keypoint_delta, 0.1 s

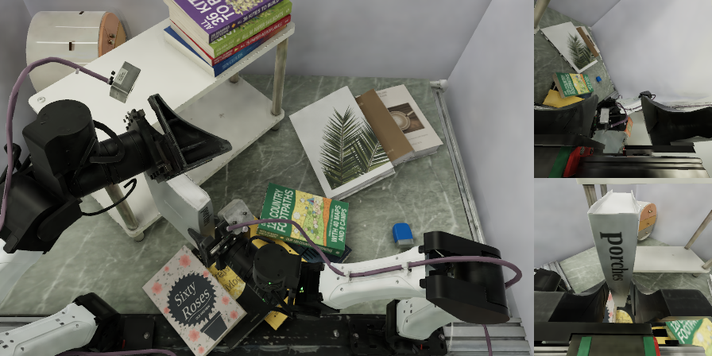R -94 741 340, -73 -1 69, 69 2 73, 34. L -63 519 360, 81 13 57, 38 -85 -35, 83. Camera 957, 3 86 52, 100 -4 0

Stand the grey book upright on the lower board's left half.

R494504501511500511497500494 L500500500502496498498504502
